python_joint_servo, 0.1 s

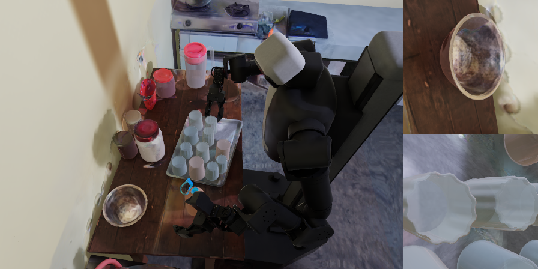R joints 15 -47 2 -126 14 32 77, 306 -230 44, 6 49 -87, 99 -12 0, 36. L joints 19 11 28 -153 -14 75 -56, 377 331 177, 77 -23 -60, -28 -96 1, 92. Camera 243 688 1150, 8 -59 -80, -99 -13 0
right.servo_j([0.259, -0.827, 0.040, -2.206, 0.246, 0.551, 1.337])
right.gripper.move(0.036)
left.servo_j([0.336, 0.188, 0.485, -2.674, -0.244, 1.303, -0.970])
left.gripper.move(0.092)

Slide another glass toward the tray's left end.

right.servo_j([0.229, -0.796, 0.130, -2.276, 0.300, 0.642, 1.324])
